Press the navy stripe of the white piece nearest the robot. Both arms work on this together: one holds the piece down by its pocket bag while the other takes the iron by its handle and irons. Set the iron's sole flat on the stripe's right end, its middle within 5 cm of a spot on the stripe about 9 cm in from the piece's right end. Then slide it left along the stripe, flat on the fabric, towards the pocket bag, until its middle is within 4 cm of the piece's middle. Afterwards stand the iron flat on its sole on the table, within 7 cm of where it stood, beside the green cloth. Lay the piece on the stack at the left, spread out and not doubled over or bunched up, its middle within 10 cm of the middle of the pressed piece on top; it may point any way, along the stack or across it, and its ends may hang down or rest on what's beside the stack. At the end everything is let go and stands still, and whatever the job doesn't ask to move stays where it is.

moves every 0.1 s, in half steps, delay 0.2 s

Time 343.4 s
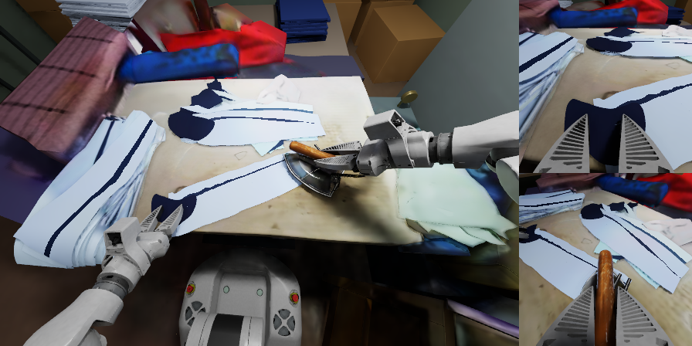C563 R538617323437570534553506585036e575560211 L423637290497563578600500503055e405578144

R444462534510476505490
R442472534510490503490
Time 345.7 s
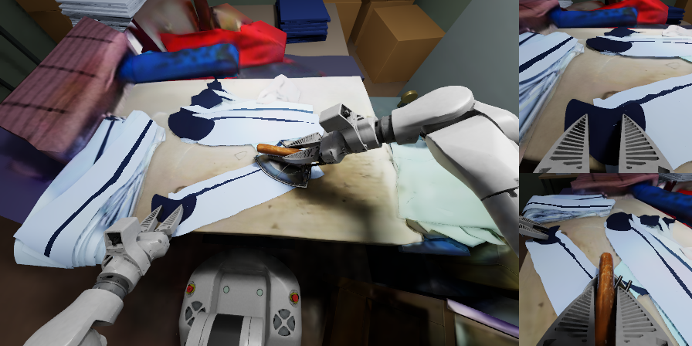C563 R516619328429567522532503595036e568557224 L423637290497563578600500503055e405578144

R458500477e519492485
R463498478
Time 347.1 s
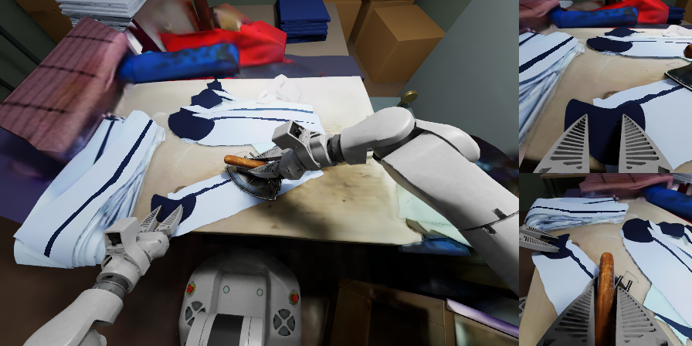C563 R490619317429567522531502595035e572559217 L423637290497563578600500504055e405578144

R442496470498496504490
R442498468498496504490
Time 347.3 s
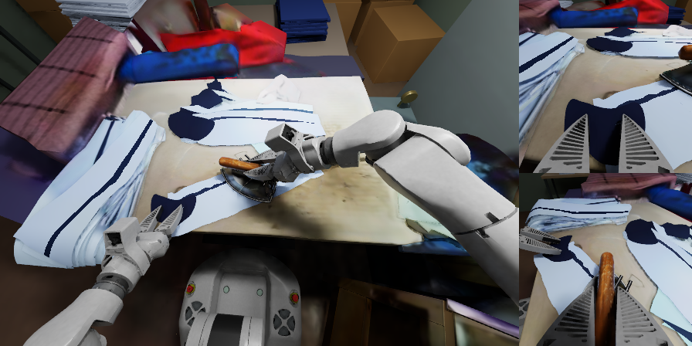C563 R486619315429567522531502595035e572560217 L423637290497563578600500504055e405578144

R442498468496496504490
R440498464496496504490
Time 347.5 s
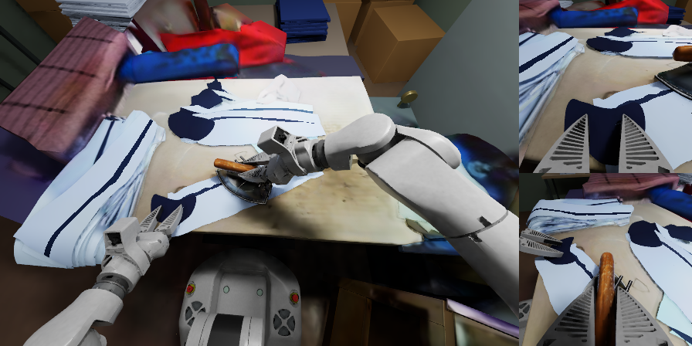C563 R482619314429567522531502595035e571560216 L423637290497563578600500504055e405578144

R440496464496496504490
R448496467496496504490
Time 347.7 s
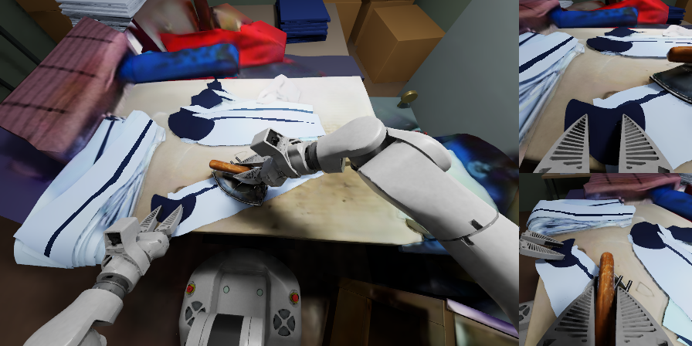C563 R478619313429567522531502595035e571561216 L423637290497563578600500504055e405578144

R458496473498496504490
R471496480498496504490
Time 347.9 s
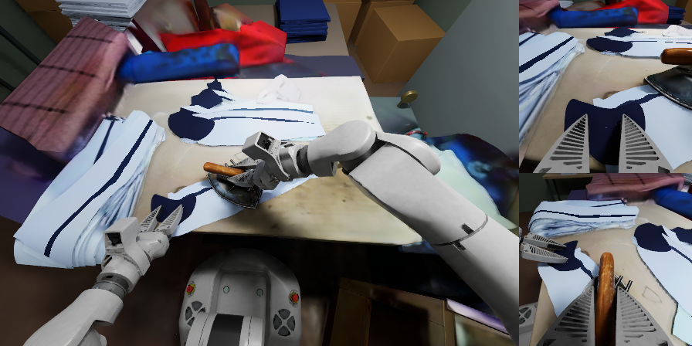C563 R474619310429567521531502595035e570562216 L423637290497563578600500504055e405578144

R477496479496496504490
R481498483496496504490
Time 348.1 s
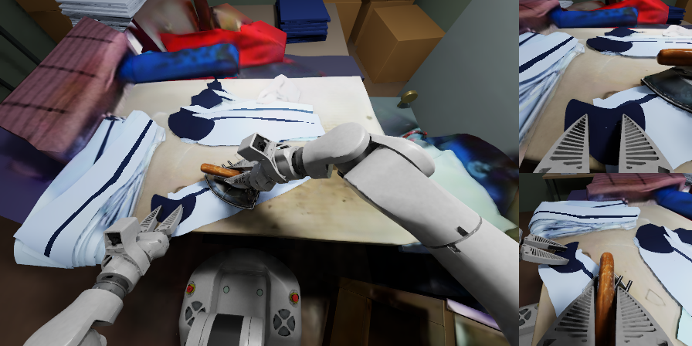C563 R473619310429567522531502595035e569562216 L423637290497563578600500504055e405578144

R481496483496496504490
R483496483498496504490
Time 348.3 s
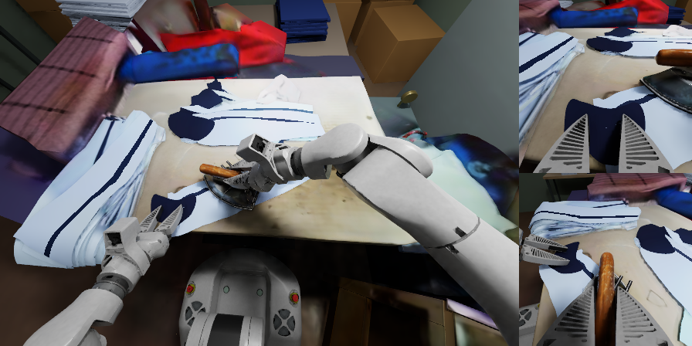C563 R472619310429567522531502595035e569563216 L423637290497563578600500504055e405578144

R483496483498496504490
R483496483498496504490
R483496483498496504490
R493482484498496504490
R505470486498496504490
R524464493
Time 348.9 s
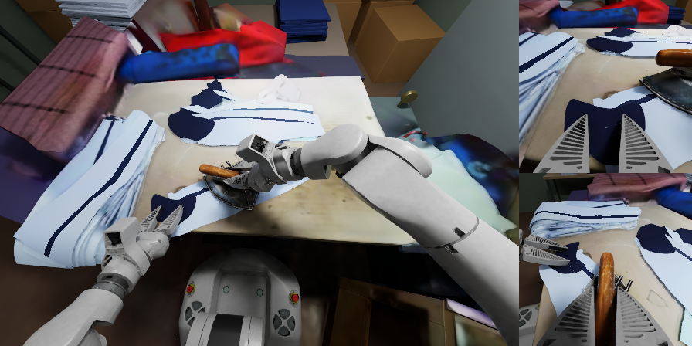C563 R472619309429567521531502595035e569562216 L423637290497563578600500504055e405578144

R540466502
R551474507500508502490
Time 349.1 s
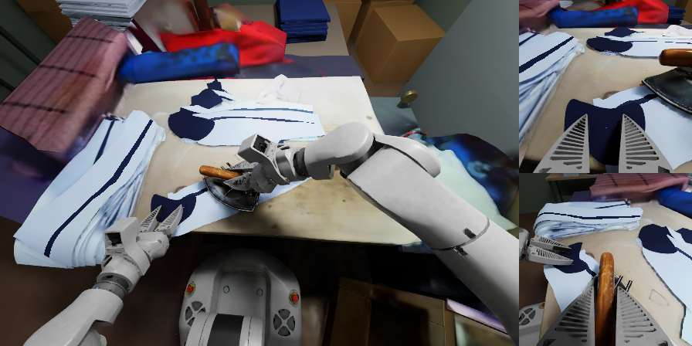C563 R473617308428567520530504595035e571561216 L423637290497563578600500504055e405578144

R557482510502520500490
R585496507500526500490
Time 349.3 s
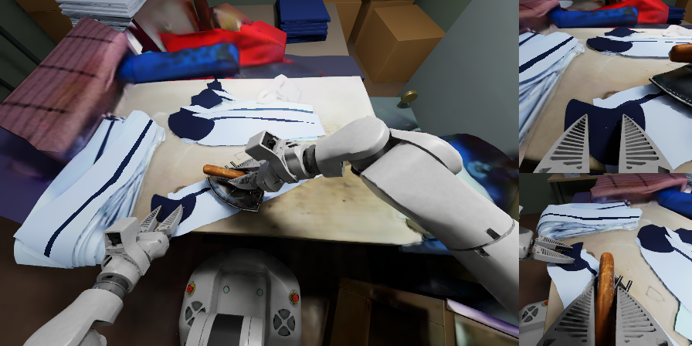C563 R478615308428566520530504595035e573560214 L423637290497563578600500504055e405578144

R612506499498528498490
R633508506498530498490 Le488500503
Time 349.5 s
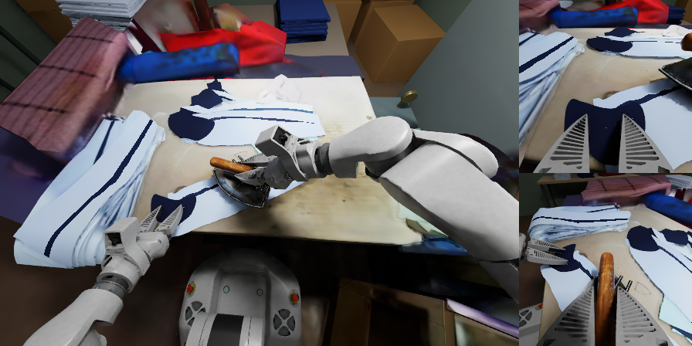C563 R484612310429566527538503593035e577558211 L423637290497563578600500504055e405578144

R633502508500530498490e538476430 Le486500503
R633504506500530498490e530478432
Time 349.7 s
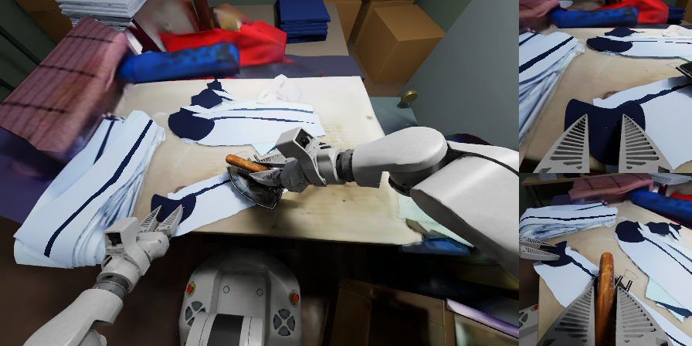C563 R496612311433566534547503588035e581556204 L423637290497563578600500504055e405578144

R632512502498530498490
R628518494496530498490
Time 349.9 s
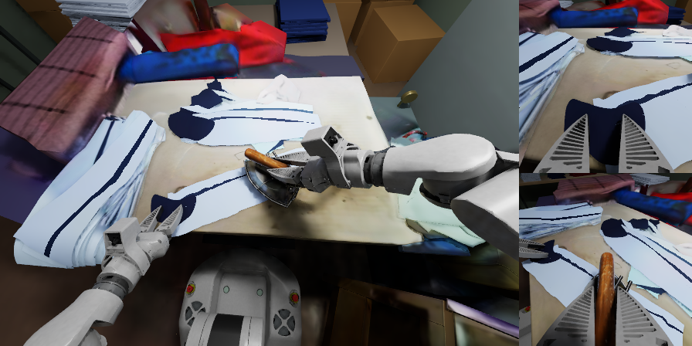C563 R506611313436566539554502584035e584553199 L423637290497563578600500504055e404578144

R637508506498532498490
R637504508500530498490e503500452
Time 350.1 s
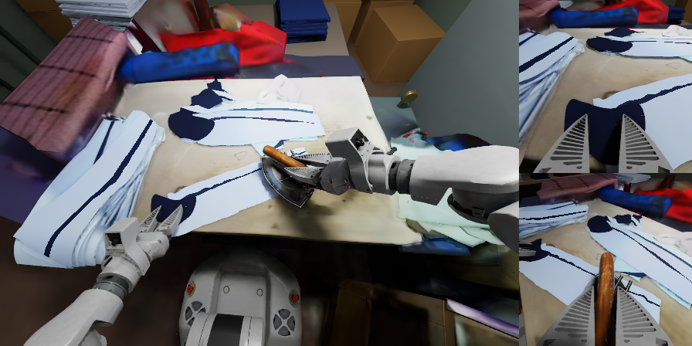C563 R521611314442566547565502576035e588549192 L423637290497563578600500504055e403578144

R634510504498530498490e491524456
R630520498496532500490
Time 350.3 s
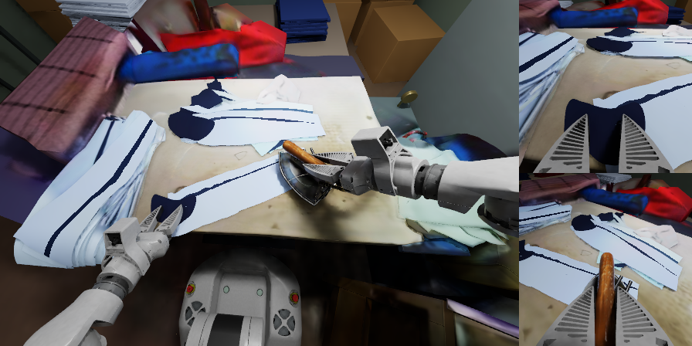C563 R535610316448566554573501569035e590546187 L423637290497563578600500504055e403578144

R626528490492530500490
R612510503498532498490e487526477 L502488500
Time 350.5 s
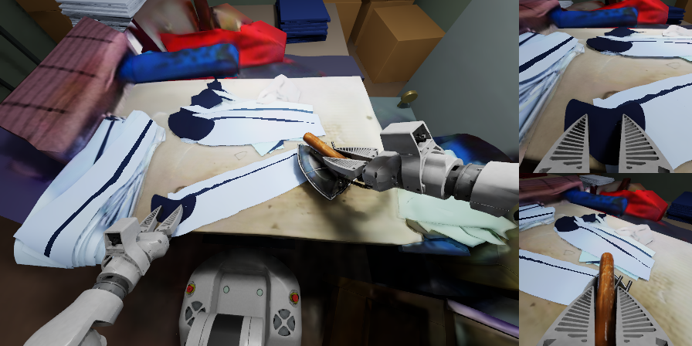C563 R548609318455566560580500560035e589548184 L423637290497563578600500504055e403578144

R588506503500530498490e481536481 L502474500
R564508498498518502490 L494470500
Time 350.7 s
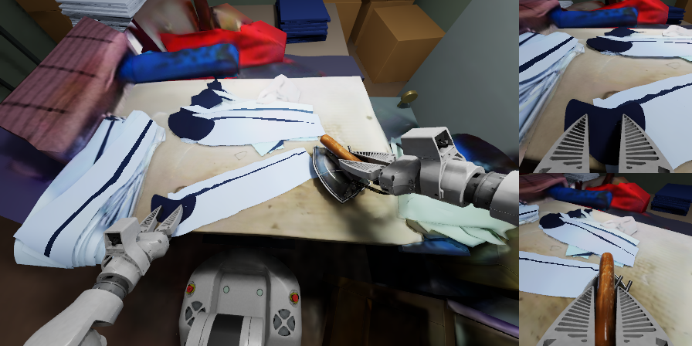C563 R558611317459567562584501554035e589548181 L423637290497563578600500504055e403578144

R558508498498508502490 L484468503
R569502508 L460480498502500500496
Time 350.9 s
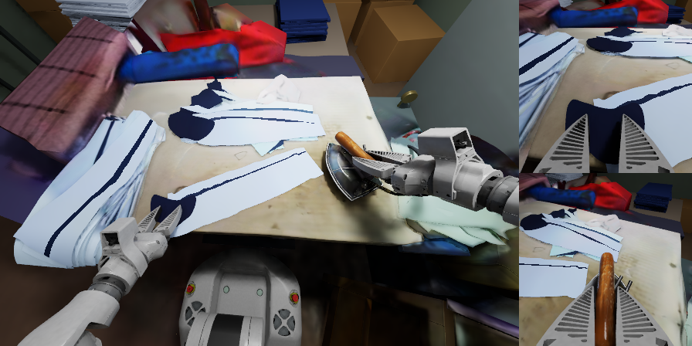C563 R568611318467567566590500544035e587552179 L423635290497564577600500504055e403578144

R569494514 L444490496
R555498513e495508516 L441496494502500500493
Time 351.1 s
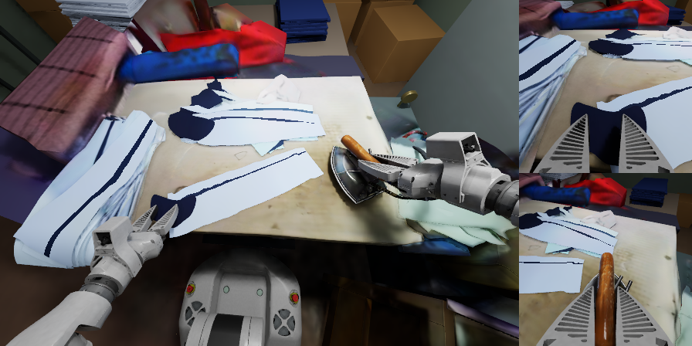C563 R574613317468568566591502541035e587552179 L420633290497564577600500504054e403578143

R547502511e493514516 L448494495502500500495
R523510511 L466502496
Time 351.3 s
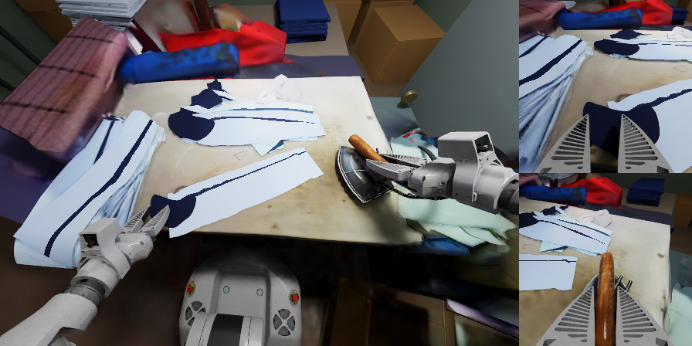C563 R580614318469568566591502541035e587552181 L414633289497564577600500504050e400577142

R508516507 L480510499
R502514506 L492518500
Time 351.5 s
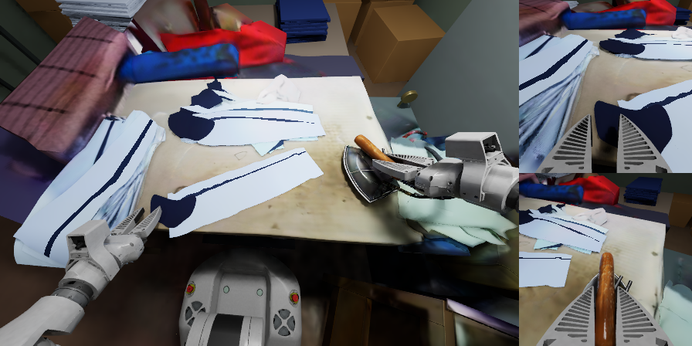C563 R584615318469568566591501541035e587553182 L409633288497563577600500504046e399575140

R502512504 L498520502
R502510504 L502510504
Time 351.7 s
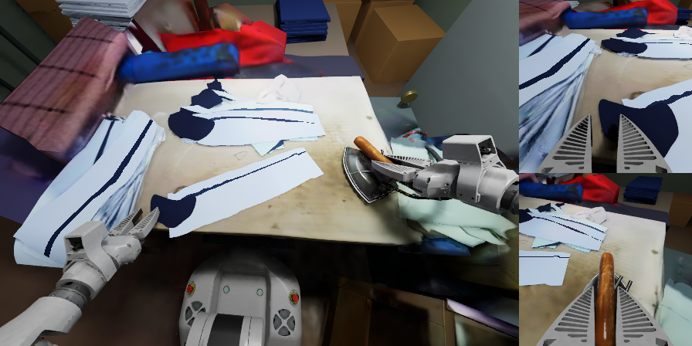C563 R585618319469568566591501541035e586554182 L407635288497563577600500504046e398575140

R502510504
R502506504
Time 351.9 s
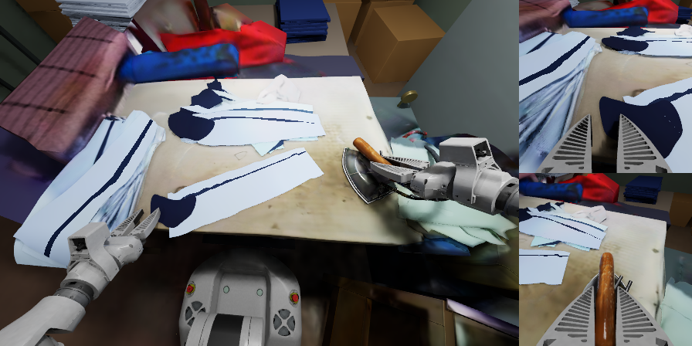C563 R585619319469568567591501541035e586555182 L406637288497563577600500504046e398574139

R504504500
R504504498
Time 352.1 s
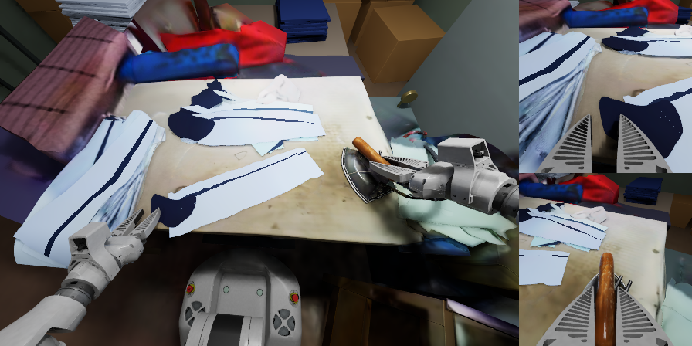C563 R584620319469567567591501541035e585555183 L406637288497563578600500504046e398574139

R504504498
R504504498
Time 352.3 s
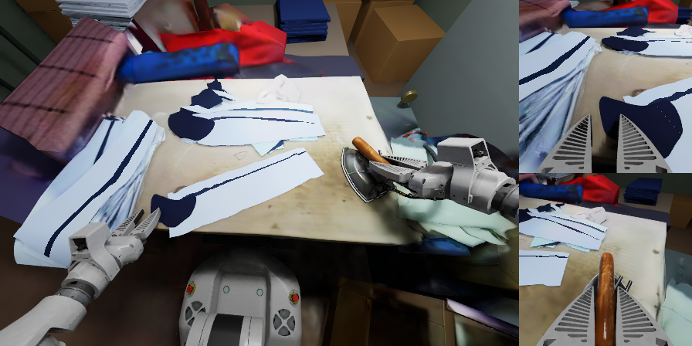C563 R584620320469567567591501541035e585556183 L406637288497563578600500504046e398574139

R504504498
R504504498
R504504498
R504504498500500498540 L500500500500500500460
R504504498500500498540 L500500500500500500460
R500502498498500500538 L494502498500498500474
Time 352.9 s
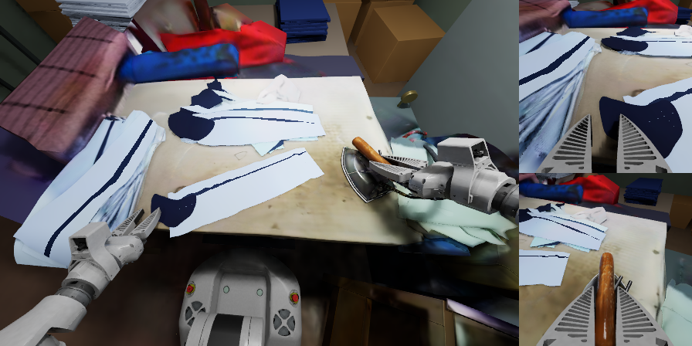C563 R584620320469567567591501541036e585556183 L407637288497563578600500504036e398575139

R500504496498500500512 L496502498500498500492
R500504496 L496502498500500500492
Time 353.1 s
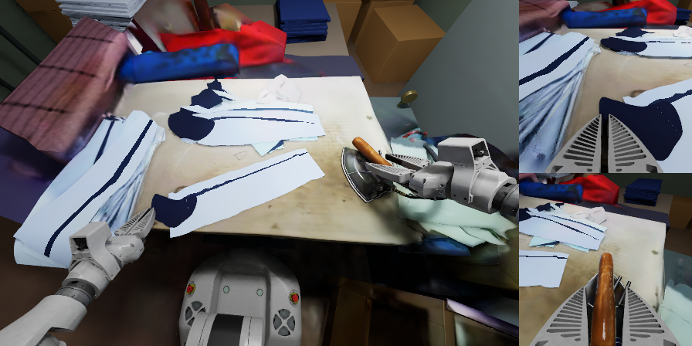C563 R585619320469567568591500541068e585556183 L407637288497563578600500504008e398575139

R498504496 L496500498498500500492
R498504496
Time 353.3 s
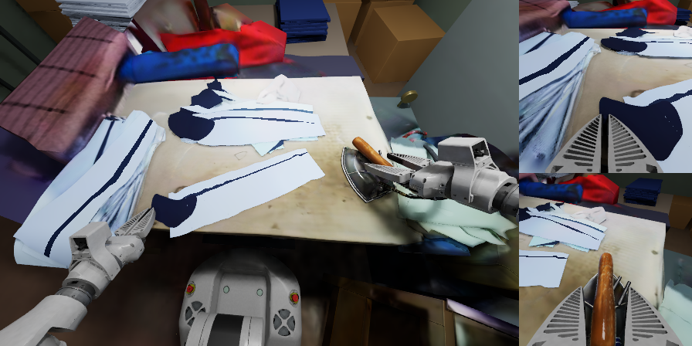C563 R585619320469567567591500541073e585556183 L407637288497563578600500504008e398575139

R498504496
hold
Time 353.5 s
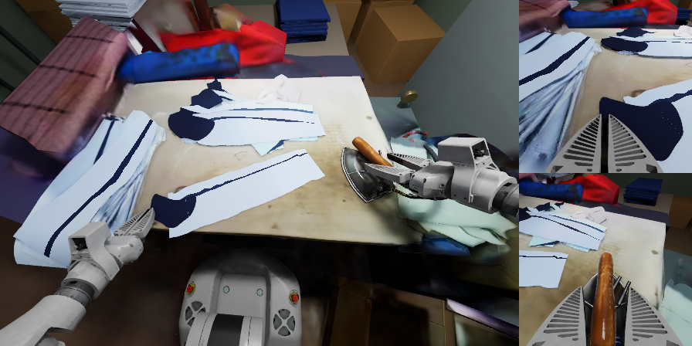C563 R585619320469567567591500541074e585556183 L407637288497563578600500504008e398575139

hold
hold
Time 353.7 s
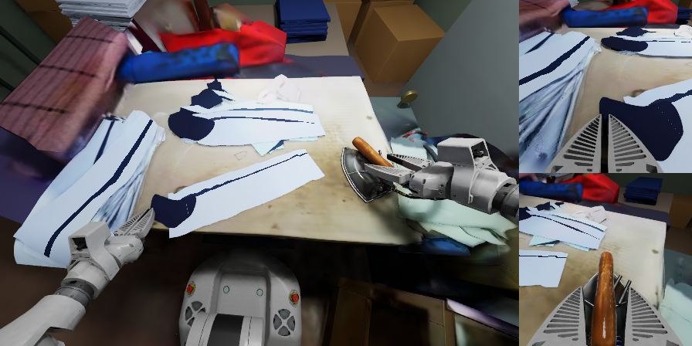C563 R585620320469567567591500541074e585556183 L407637288497563577600500504008e398575140

hold
R504480496 L494482502504502500492
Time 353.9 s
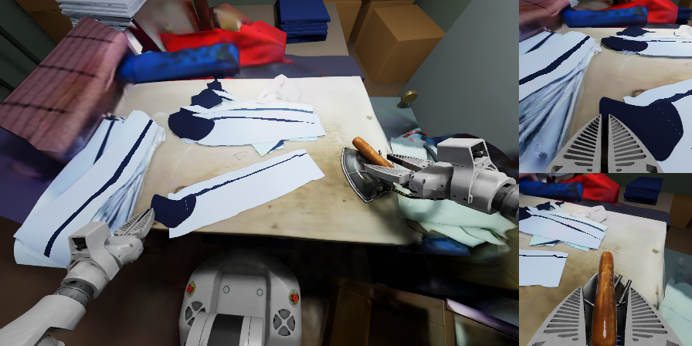C563 R585620319469568567591500541074e585556183 L407637288497563577600500504008e398575140

R505462490 L488464503506504500492
R512438475 L478432507508508501493
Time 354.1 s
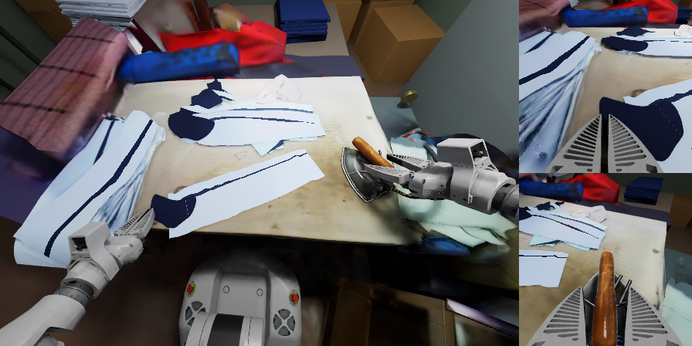C563 R585619319469568567591500541074e585555182 L406637288497563577600500504008e397574139

R515430459 L473410510510510501493
R519440445 L463404512512512501493
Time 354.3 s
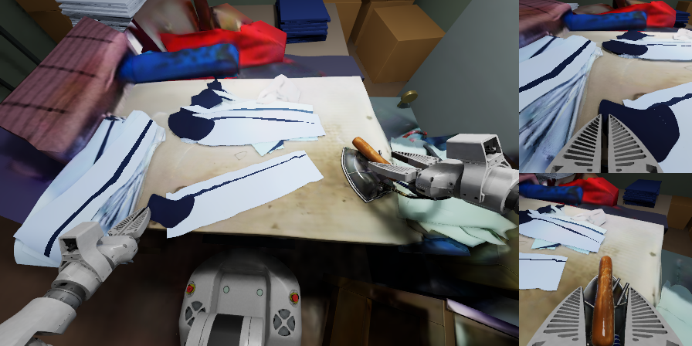C563 R586614319469567568591500541074e587553181 L404632288498562579600500502008e396573138

R520456435e501494458 L455408515512512499493
R517476445e496504466 L441416520512512499493
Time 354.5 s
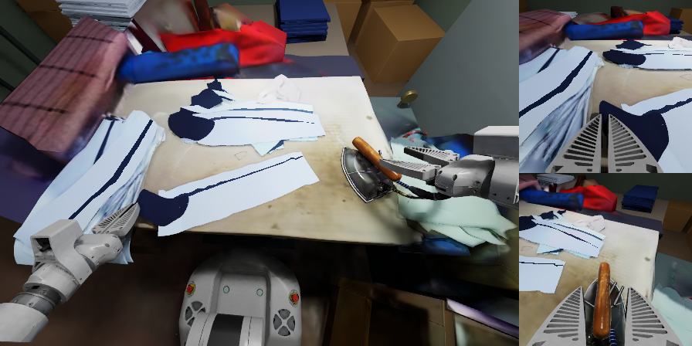C563 R587606316470566568591500541074e588550179 L402626289500560580600500500008e394572138

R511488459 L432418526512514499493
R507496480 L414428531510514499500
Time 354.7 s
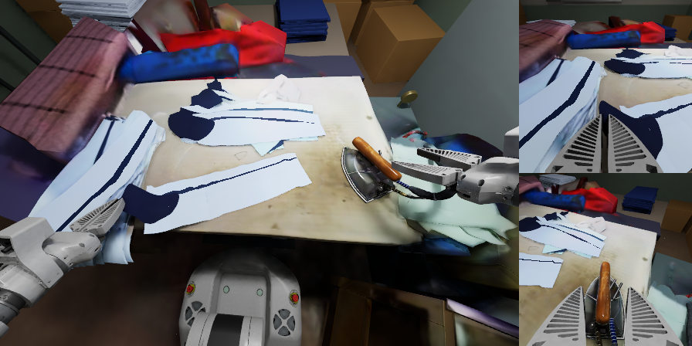C563 R590600310469567568591500542074e588549174 L394615290504556583600500496004e389570137

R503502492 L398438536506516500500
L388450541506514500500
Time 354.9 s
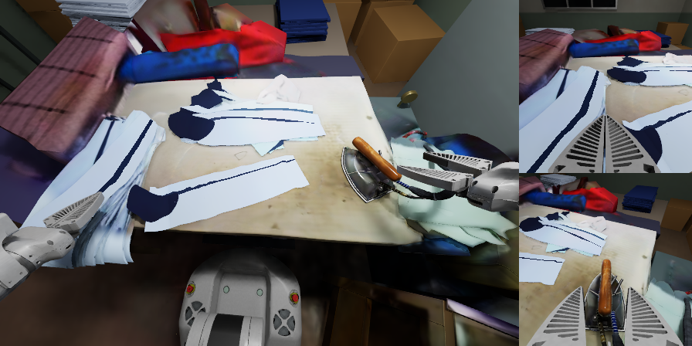C563 R591598306469567567591500542074e588549172 L386607293508553585600500491000e385570138

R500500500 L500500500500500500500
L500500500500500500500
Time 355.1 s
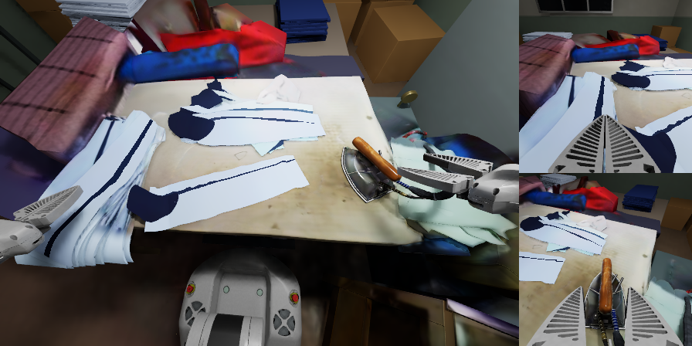C563 R591599306469568567591501542074e588549172 L374602295512552585599499487000e379569142

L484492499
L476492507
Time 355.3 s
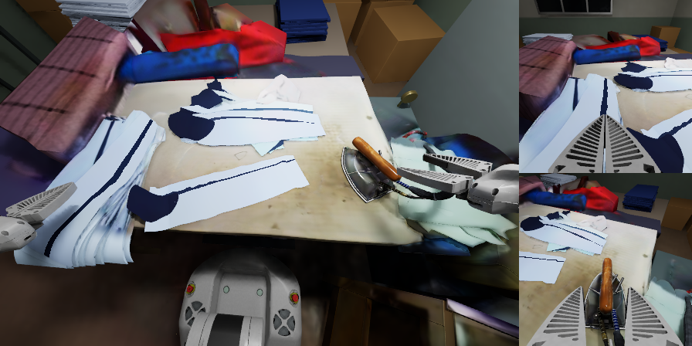C563 R590599306469568567591501542074e588549172 L374602296512551585599499486000e377569143

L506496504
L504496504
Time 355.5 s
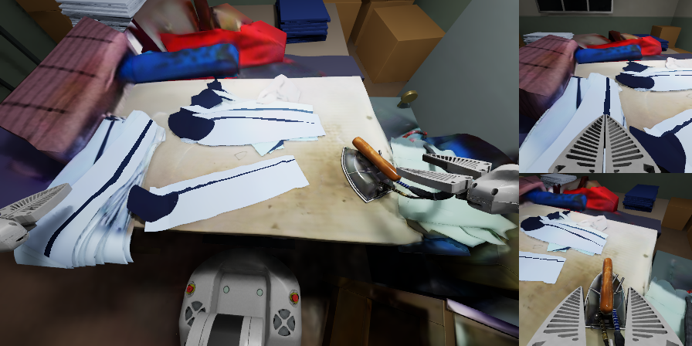C563 R590599306469568567591501542074e588549172 L371602296512552585599499486000e376569143

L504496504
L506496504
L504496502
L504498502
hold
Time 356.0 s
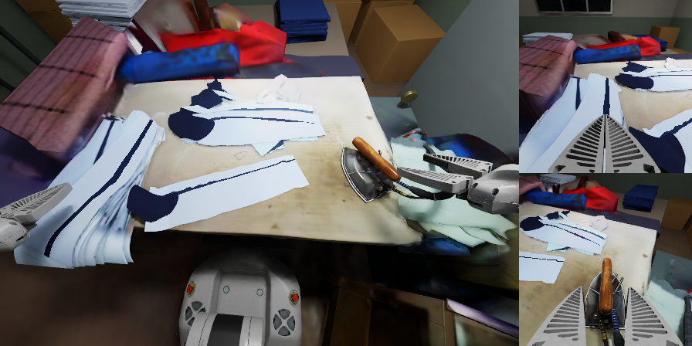C563 R590599306469568567591500542074e588549172 L371601296513552585599499486000e376569143

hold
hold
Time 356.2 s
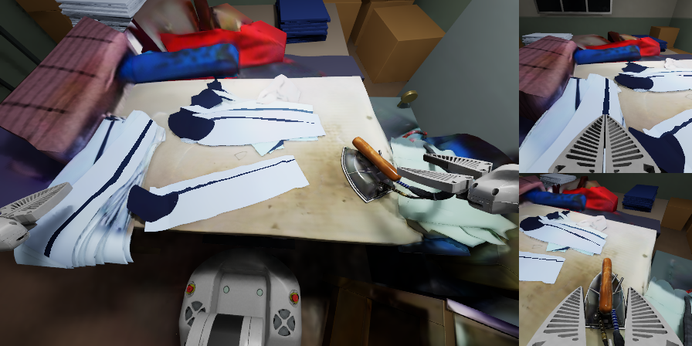C563 R590599306469568567591500542074e588549172 L371601296513551585599499486000e376569143

hold
L514500499499498508515
L530500498495494516515
L548518493490490531540
L562534492489486541533
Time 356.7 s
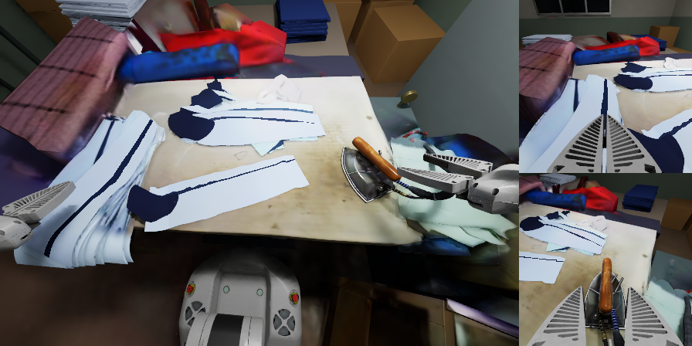C563 R590599306469568567591500542074e588549172 L374601297511552585599502486007e376569144

L562562492494492526520
L550584493497496508505
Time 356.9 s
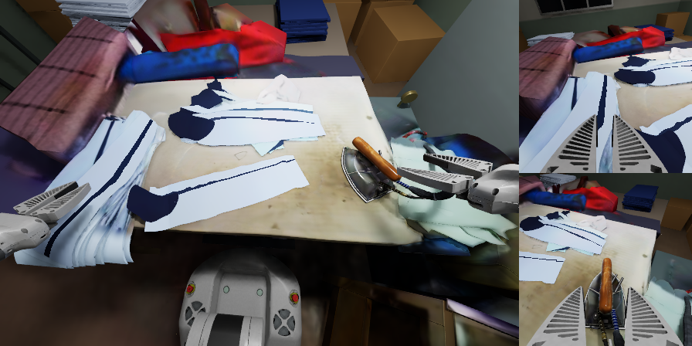C563 R590599306469568567591500542074e588549172 L381604297501556583599513490034e377570146

L526580492
L512558493
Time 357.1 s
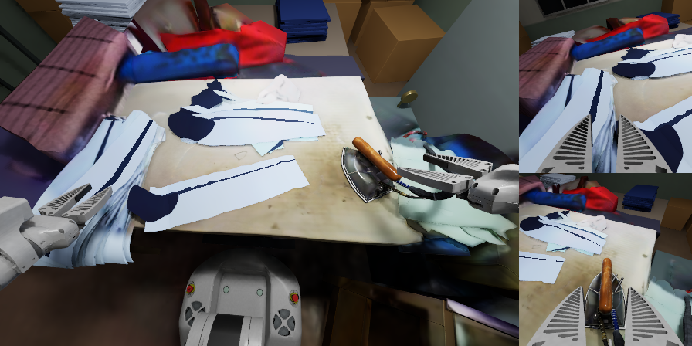C563 R590599306469568567591500542074e588549172 L388610296496557582598520491045e378572147

L500530496
L496512496
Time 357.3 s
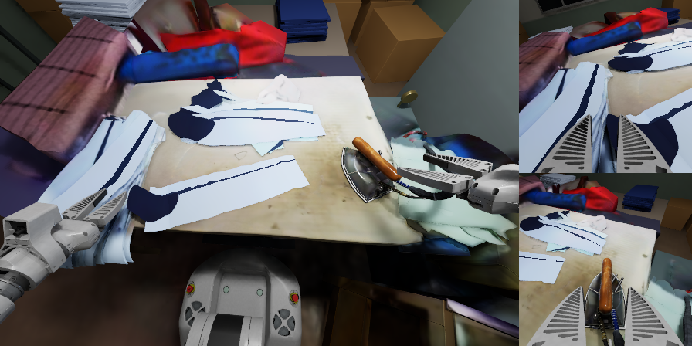C563 R590599306469568567591500542074e588549172 L391617296496558582598520491045e379572146

L492502499
L492502499
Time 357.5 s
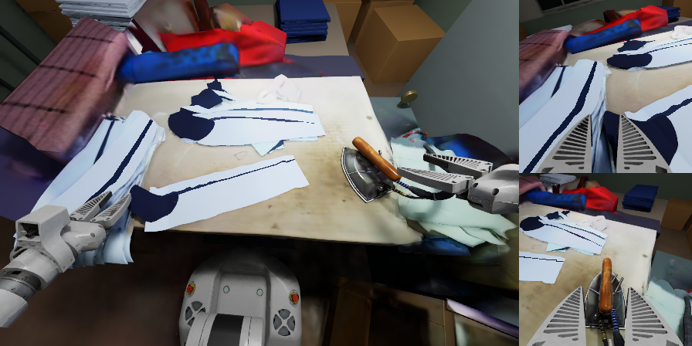C563 R590599306469568567591500542074e588549172 L392620296496558582598520491045e379572145

L492502499
L492502499
L494500500
hold
